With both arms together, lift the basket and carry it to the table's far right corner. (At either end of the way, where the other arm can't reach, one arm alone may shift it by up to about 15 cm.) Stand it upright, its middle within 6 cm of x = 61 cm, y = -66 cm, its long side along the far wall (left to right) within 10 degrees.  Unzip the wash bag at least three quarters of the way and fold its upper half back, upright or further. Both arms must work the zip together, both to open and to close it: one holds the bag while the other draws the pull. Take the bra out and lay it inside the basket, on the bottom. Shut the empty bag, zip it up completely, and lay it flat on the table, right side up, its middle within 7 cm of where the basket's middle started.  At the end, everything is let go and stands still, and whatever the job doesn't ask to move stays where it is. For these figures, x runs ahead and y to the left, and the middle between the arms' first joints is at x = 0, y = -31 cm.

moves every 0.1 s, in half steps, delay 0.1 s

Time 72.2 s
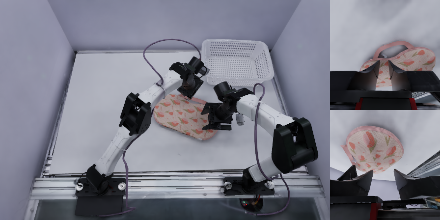C560 R544723360479597510502511401068 L529728398529591531577497436030

L496498502
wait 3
R503508500 L503508503
R503516500 L512516505501502498500
R504528498 L525532508504502498500
R504536501 L534546513505504497500
R505548504 L526556506
R505558507 L517554499500504500500
R502546507 L509538492
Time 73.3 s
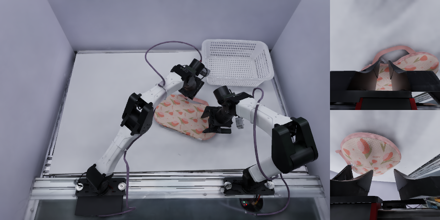C560 R545730358480598509502510400068 L531735401530590532577497436030

R499530510 L506522490497502503500
R497510513 L506516490
R497504513 L505516488
R513520490494500492500 L505514488
R529534472485500484500 L505512488
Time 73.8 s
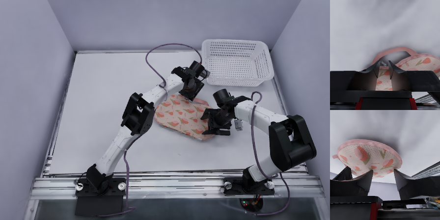C560 R545733358479597510502511401068 L531737401530590532577497436030

R542548454478500476500 L503508490
R551558444472500471500 L501504493
R551558444472500471500 L498502496499500502470
R551556444472500471500 L497500500500500500470
R550554445472500471500 L497500500500500500481
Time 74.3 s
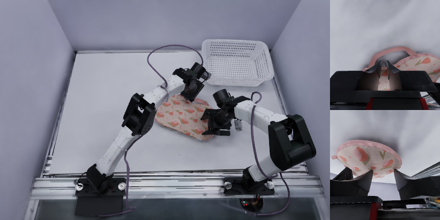C560 R545733358480597510502510401068 L532737399530590532576498435013

R551554444474500472500 L498502499500500500488
R551554444474500472500 L498502499500500500488
R551554444474500472500 L497502500500500500488
R551554444472500471500
R551554444472500471500
R551554444474500472500
R550554445474500472500
R550554445474500472500
R551554444474500472500
R550554445474500472500
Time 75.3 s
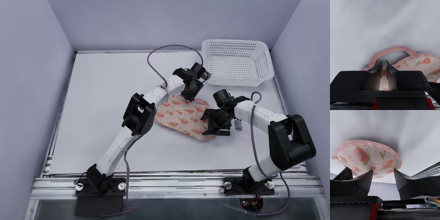C560 R545734358480597510502510401068 L532737399530590532576498435013

R551554444474500472500
R551554444472500471500 L481500516497488497490
R551554444474500472500 L466500531494474492490
R551554444474500472500 L445500545489458488490
R550554445474500472500 L431500556486446485490
R551554444474500472500 L408500564483436486490
R551554444474500472500 L397502565482430487490
R551554444474500472500 L389502553481428492490
